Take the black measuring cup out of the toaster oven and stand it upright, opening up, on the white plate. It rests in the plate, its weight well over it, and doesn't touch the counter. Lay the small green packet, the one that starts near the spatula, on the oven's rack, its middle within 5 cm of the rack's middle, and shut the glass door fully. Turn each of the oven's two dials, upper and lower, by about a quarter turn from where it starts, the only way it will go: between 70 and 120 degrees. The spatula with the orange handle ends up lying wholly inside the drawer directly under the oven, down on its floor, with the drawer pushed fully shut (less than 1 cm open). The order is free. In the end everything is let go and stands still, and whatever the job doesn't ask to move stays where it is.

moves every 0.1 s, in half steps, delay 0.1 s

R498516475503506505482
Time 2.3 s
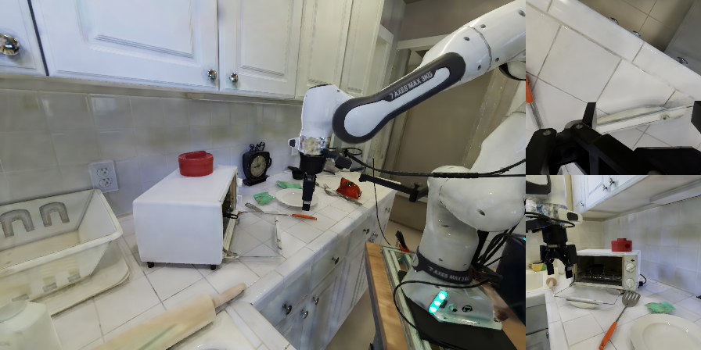C518 R536574401501600502473503404088e643465366

R494530451506514510482
R492546428509520515486
R494552412509522519500
R499546419509520519500
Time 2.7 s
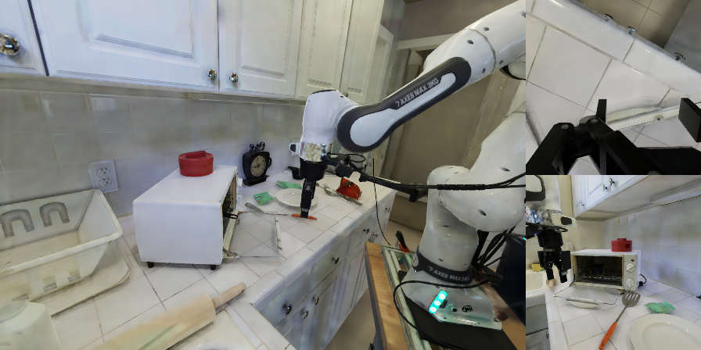C518 R535579395498600505468504405069e643465365

R502542422509522519500
R504540422509524521500
R502536428508524519500
R502542428509524521500
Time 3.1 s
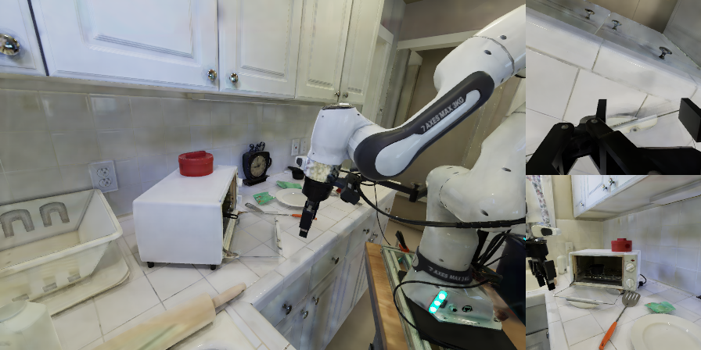C518 R533586383491599511458506409069e643466362

R502546430509524521500
R500548436509524519500
R500558444509524519500
R494566453511526520500
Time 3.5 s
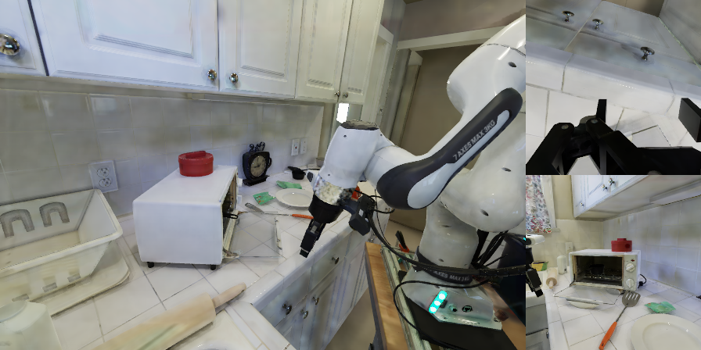C518 R533593371484597516448506415069e642466358

R493572463511524520500
R492574469510522517500
R492570477507520514500
R490562483505518514500
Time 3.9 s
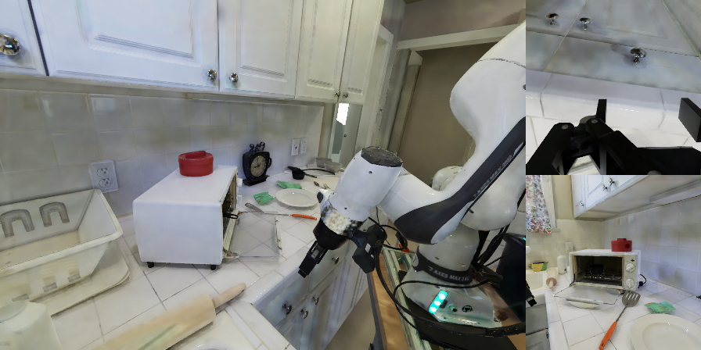C518 R532603365477594525438506422069e635467352

R490556489503516511500
R490548491503514511500
R487544493504512509500
R485540494504512509500
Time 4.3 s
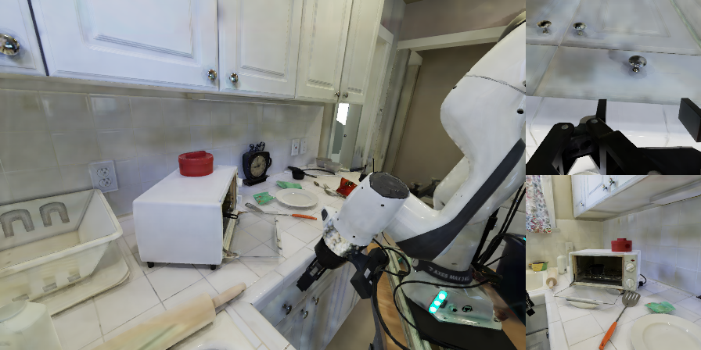C518 R533612363475592529432505427069e625468345

R483542495503512511500
R480542499507512512500
R480546505509512513500
R479550511511512513500
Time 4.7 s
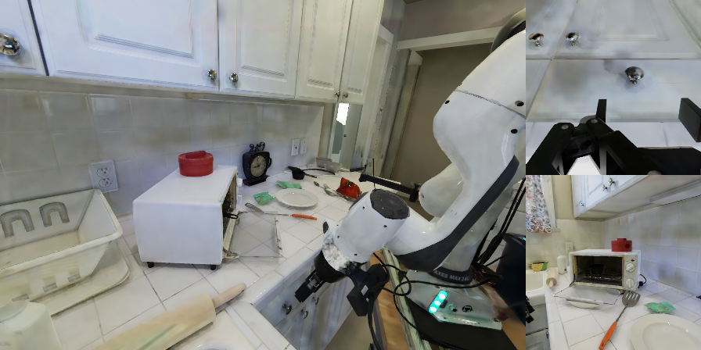C518 R532619361474592530427502431069e617472338

R475558516513512514500
R472564520513512514500
R466574526513510514500
R461578531511508513500
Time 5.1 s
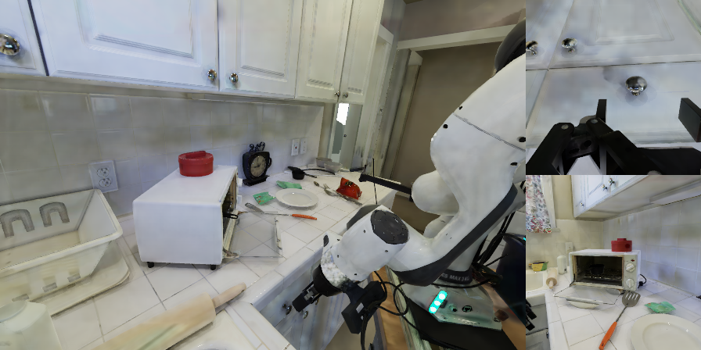C518 R531628362472590534423501436069e610479328

R463568530510506511500
R463562532508502508500
R464554526507502506500
R466546520503500505500
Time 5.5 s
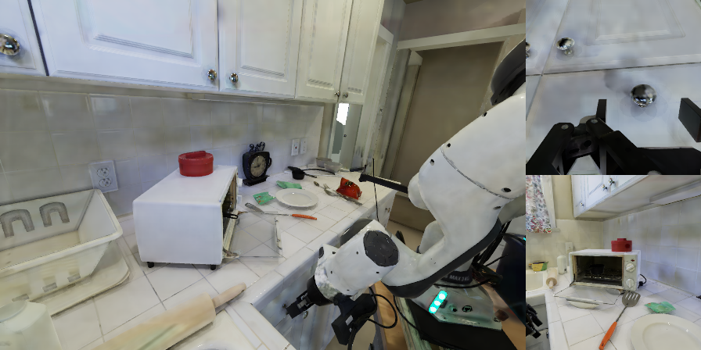C518 R529637366471588538422501438069e601490318

R467540514
R473532509
R476528506
R478526505
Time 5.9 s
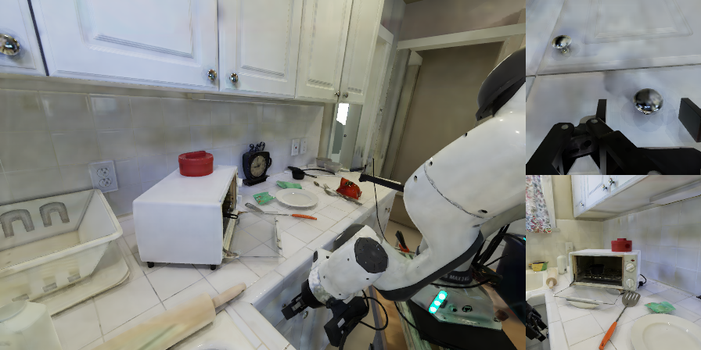C518 R526642368471587539422502438069e596495316

R478526505
R478526505
R478528505
R481522503
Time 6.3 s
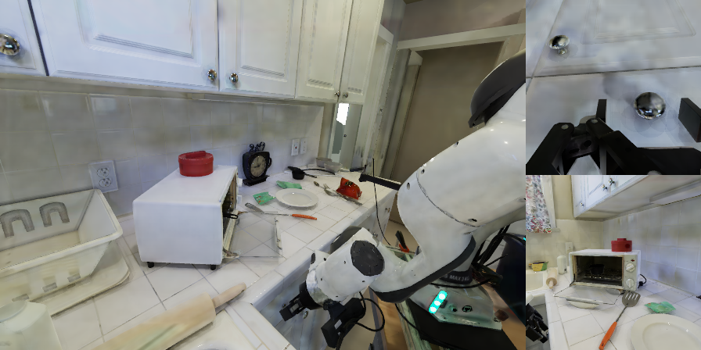C518 R525644369471587539422502437069e593498315

R483518502
R484512500
R485510496
R485510496
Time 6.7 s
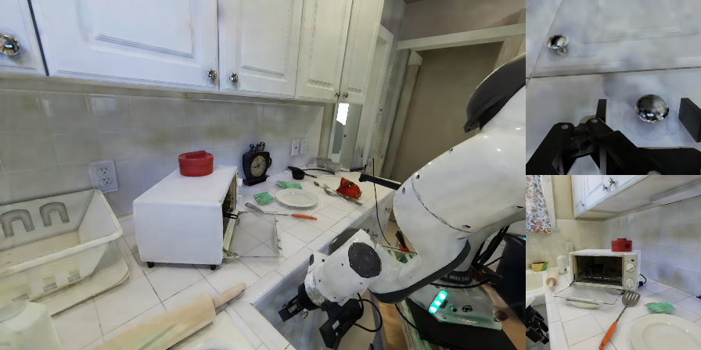C518 R525645370471587539422502437069e592500314

R486510496
R488508499
R492506500
R496504501
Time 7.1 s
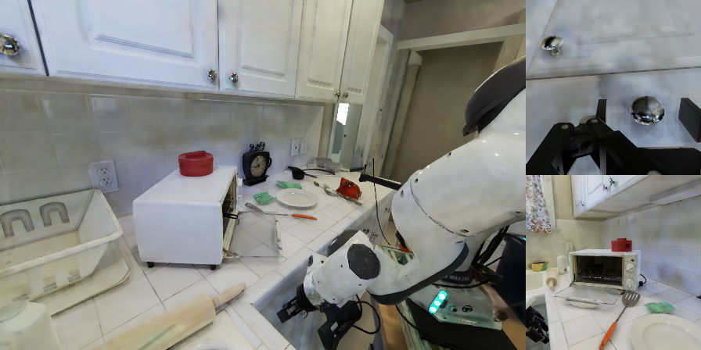C518 R524646370470587539422500438069e591501314

hold
hold
hold
hold
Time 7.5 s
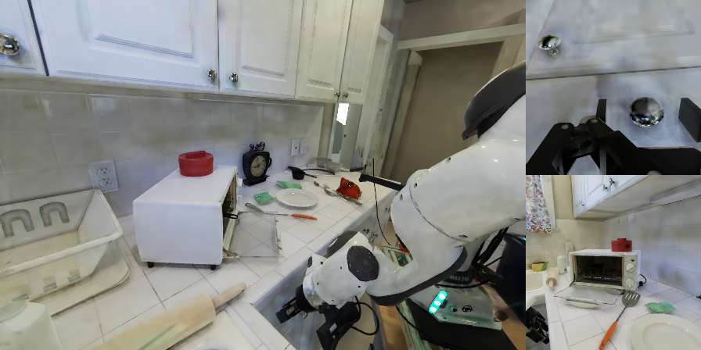C518 R523647370469587539422500438069e591503313

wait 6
R501498498500500500460
R501498498500500500460
R501498498500500500460
R501498498500500500460
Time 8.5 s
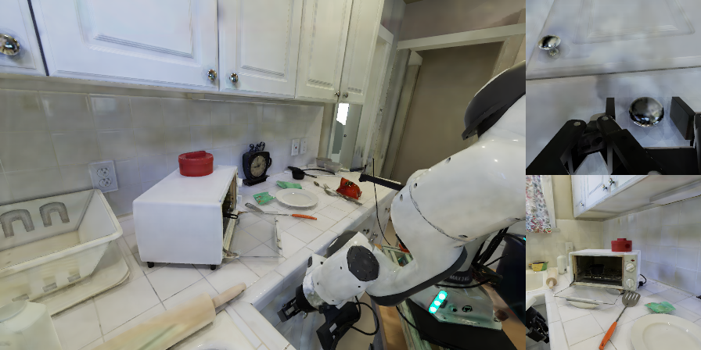C518 R523647370469587539422500438050e591503313

R501498498500500500460
R502498499500500500465
R504498501500502500468
R504498501500502500468
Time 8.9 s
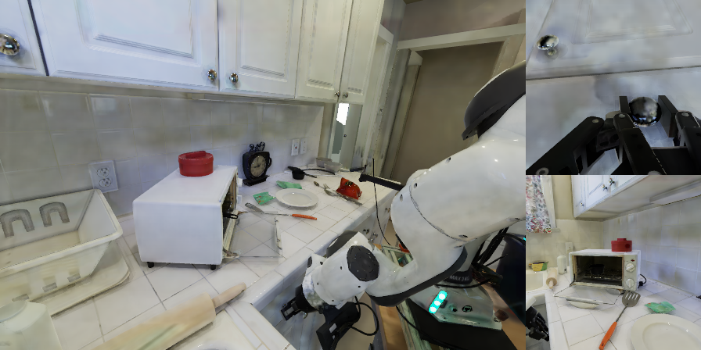C518 R523647370469587539422500437032e591503313

R504498501500502500468
R504498501
R504498501
R504498501
R504498501
R521498483
R538498465499502498490
R558498443493500494490
R573498428488500489490
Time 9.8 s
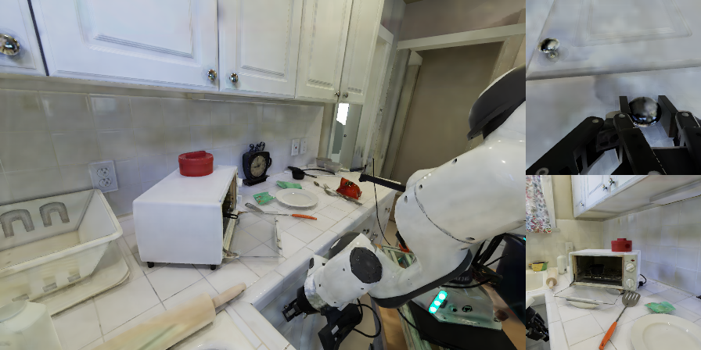C518 R524647368469587539422500438032e592502312

R575498427485500488490
R579498421483500485490
R581498420483500485490
R581498420483500485490
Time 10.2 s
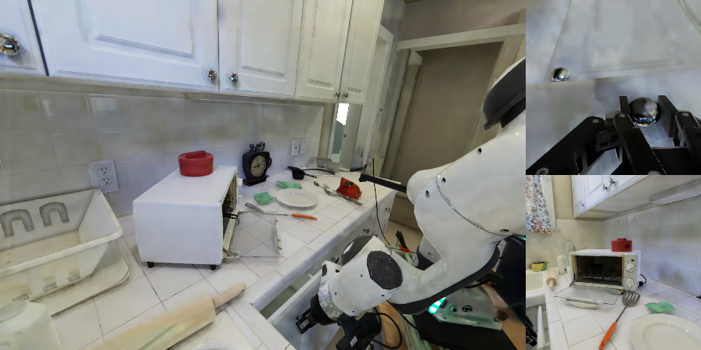C518 R533647359472590534422499438032e598496314

R582498416487500486490
R582498416488498489490
R579498419492498492490
R562498438493498494490
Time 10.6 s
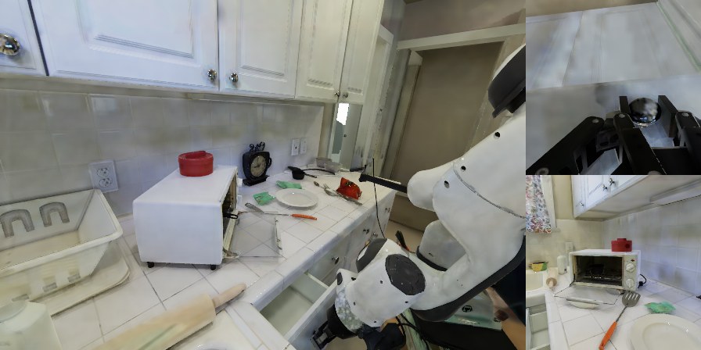C518 R543647349477593529421500439032e602490317

R554498446495498495490
R545498456
R539498461
R536498464
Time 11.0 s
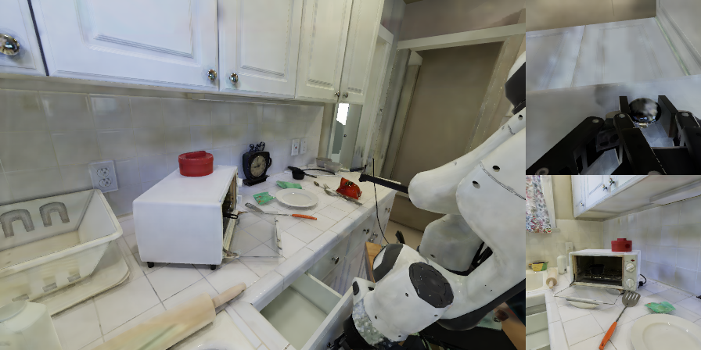C518 R550647342478593528421499438032e608488317

R533498467
R528498470
R528498472
R526498474
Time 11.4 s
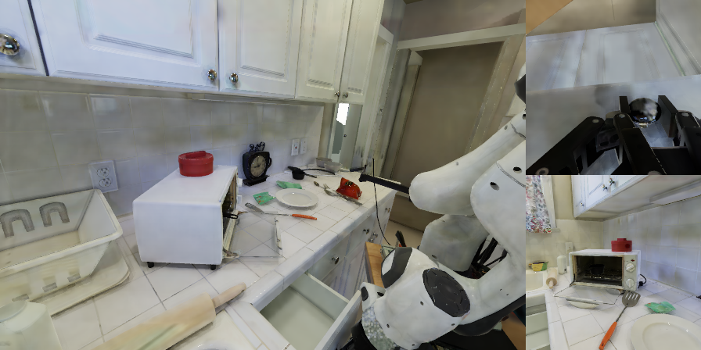C518 R553647338478593528421499438032e611487317

R525498476
R523498475
R520498480
R517500484
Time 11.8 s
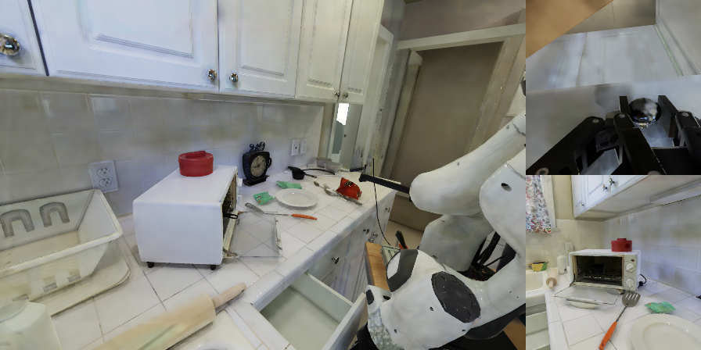C518 R555647336478593528421499438032e613487317

R514500487
R511498488
R511500488
R511500488
R511500488
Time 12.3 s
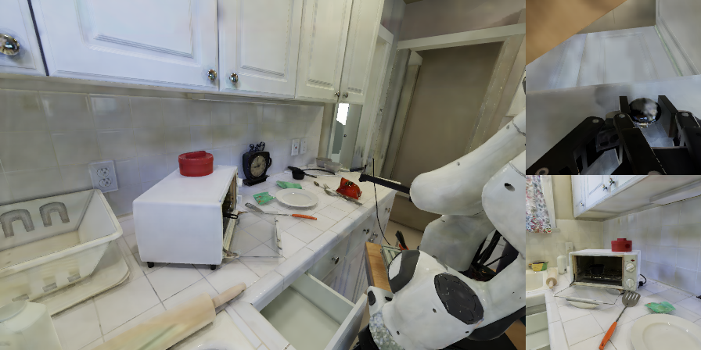C518 R555647336478594527421499438032e613487317

R508500492
R505500495
hold
hold
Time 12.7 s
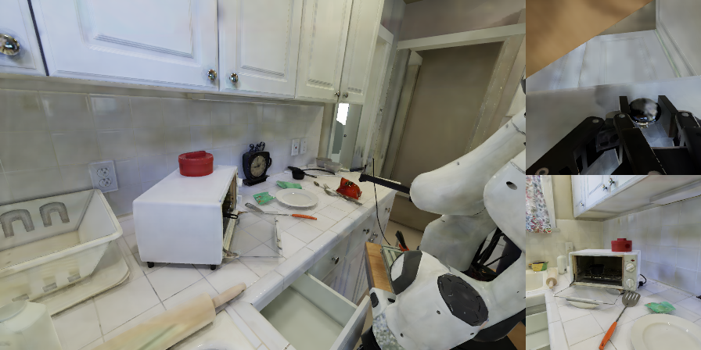C518 R557647334479594527421500438032e613486318

hold
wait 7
R500490500500498500516
R503482497499498498516
R509456490495498495516
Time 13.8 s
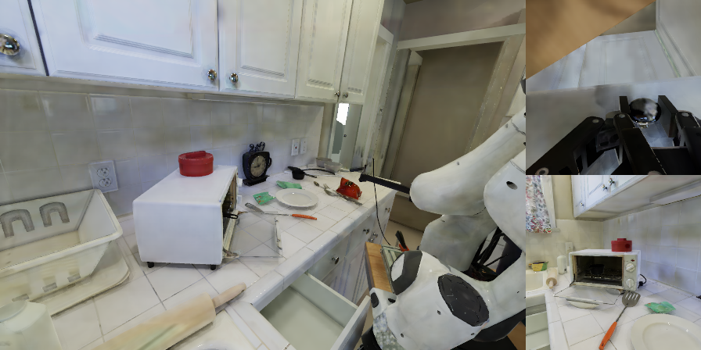C518 R557647334479594527422500438036e614485319

R513434483491500494508
R513428483489502493500
R515434483487504493500
R511446490489504495500
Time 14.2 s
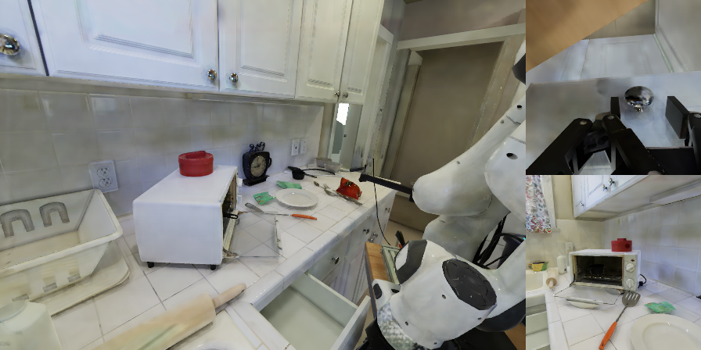C518 R558639332481595525423501436048e617478327

R503456495491504496500
R498460499494504498500
R492464500496504499500
R488466499496504501500
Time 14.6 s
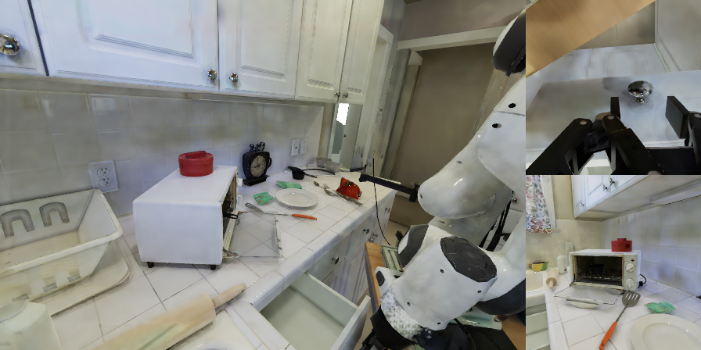C518 R561632332485597521423502437048e620471339

R485466496
R482466497495502503500
R480464499e520486541
R475460500495502503500
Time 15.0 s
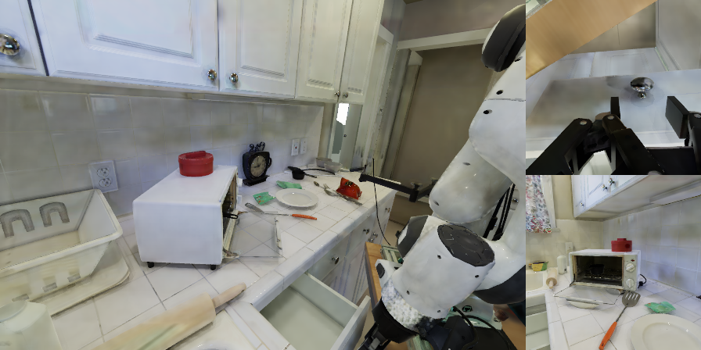C518 R562628332487597519423502437048e621468347

R473458499495504503500
R467446500495504505500
R463436501495506505500
R456420501494504507500
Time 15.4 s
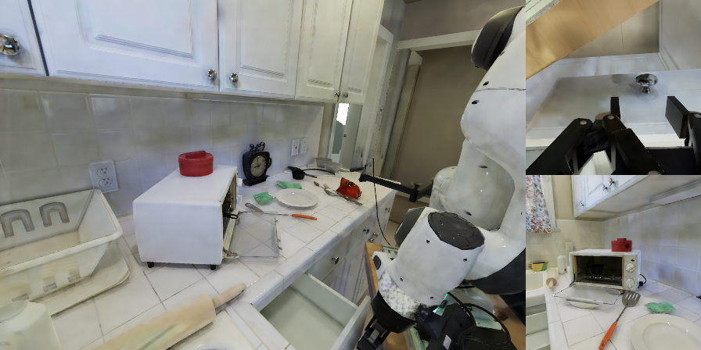C518 R563625333492598517423505437048e624466354

R447406505493504511500
R438376508491504512500
R433348511489504512500
R437366502490502514500
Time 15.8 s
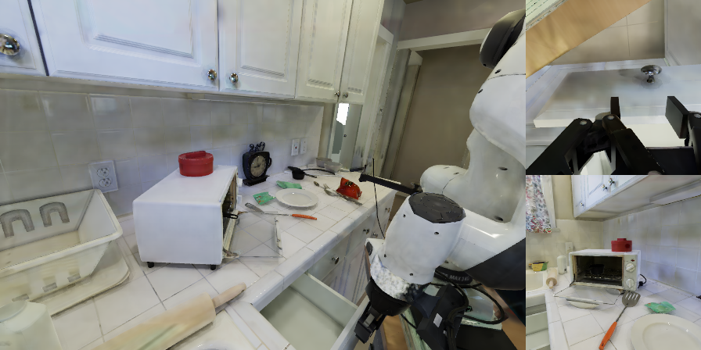C518 R562618337498599515423508437048e632465358

R447394490491502518500
R461428484493502517500
R470448482494504515500
R472456482493504513500
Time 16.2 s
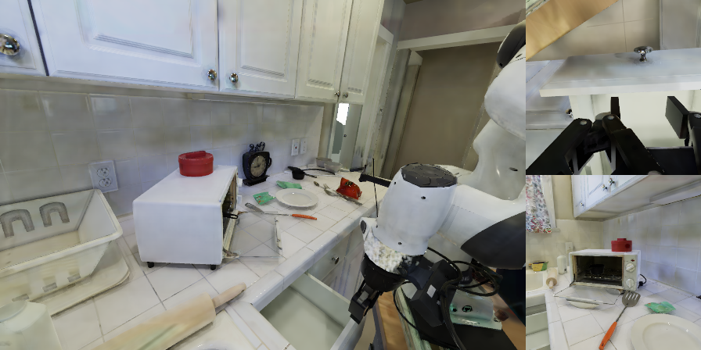C518 R558608338497599514423507436048e644466361

R471458484493506513500
R473460487495504513500
R478468490495502511500
R487478495498502508500
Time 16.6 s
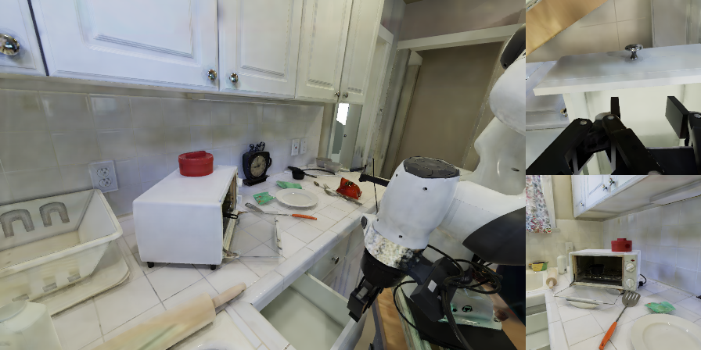C518 R556605337493599511422502437048e647467361

R494490498
hold
R502506501
R502508501
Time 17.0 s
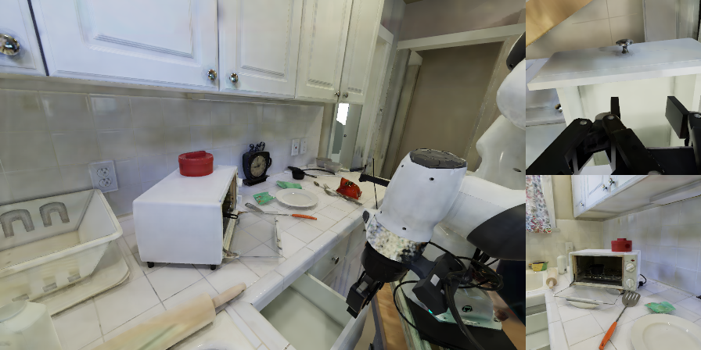C518 R554602336490599511422499438048e650468361

R502508501
R502508501
R502508501
R502506501
R500504500
hold
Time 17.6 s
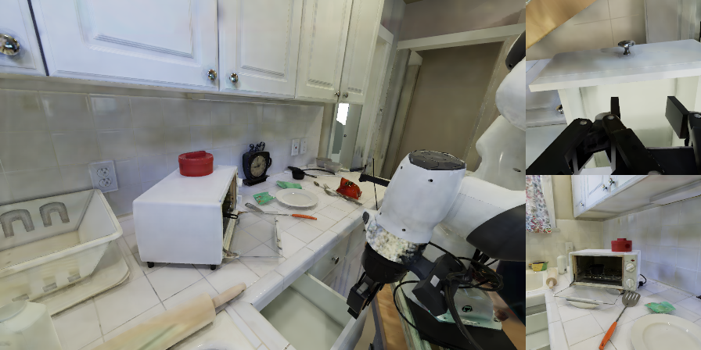C518 R555602336491599511422500438048e650468361

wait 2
R496500501
R494500500e496500499
R490498506500498500500e494498498
R483496510498494499500e492498500
R475492518496490499500e487496501
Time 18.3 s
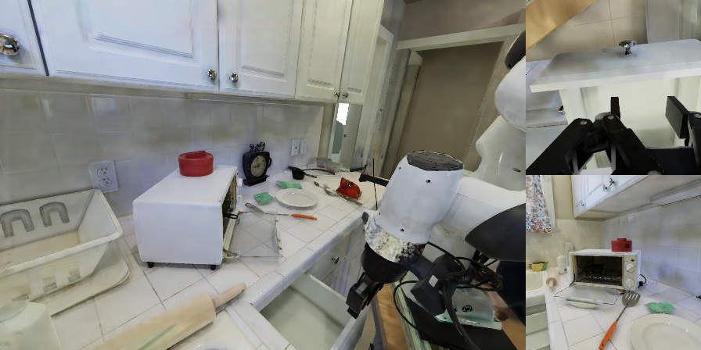C518 R555603337492599511421500438048e649467361

R464488526496484499500e481494503
R455484536494482498500e476494506
R449482546494478498500e471492507
R442482557494474498500e465490507
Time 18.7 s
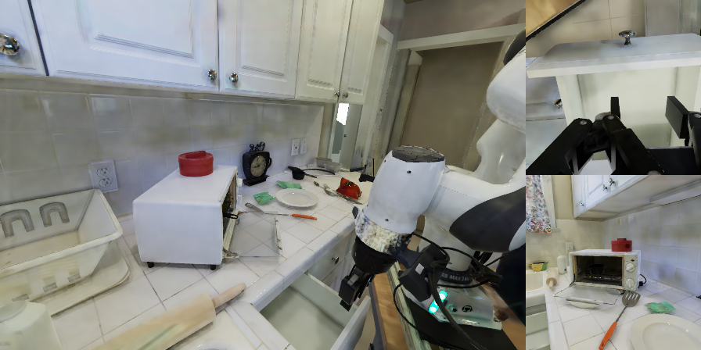C518 R551601341492599509424499435048e648467362

R439482569494472498500e463490509
R438482579494470498500e460490512
R437482591494468500500e459490514
R438482602496468501500e459490516
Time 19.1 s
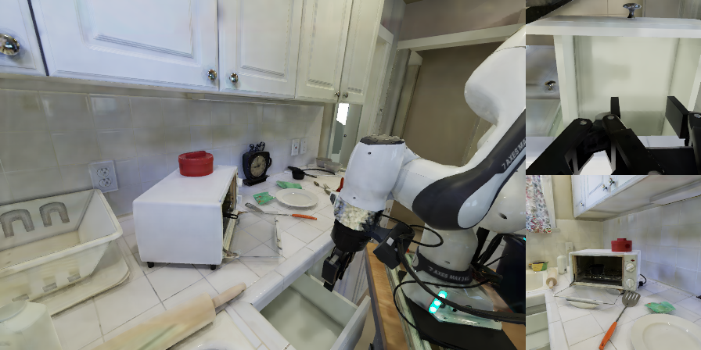C518 R544598352492600504432497427048e645466362

R441482613495466503500e460490518
R447482623497466503500e461492521
R454484635499464504500e463492523
R462484643501464504500e464494526
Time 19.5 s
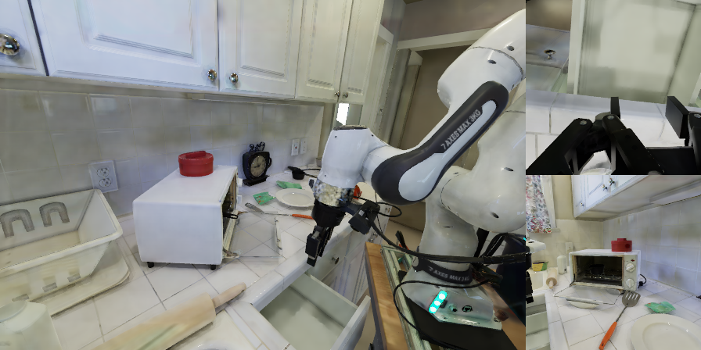C518 R536596369490600500442494419048e641465365

R471486650502464507500e466494526
R482488655502466507500e470496527
R494490658505466505500e472496528
R504492658507466506500e474496528
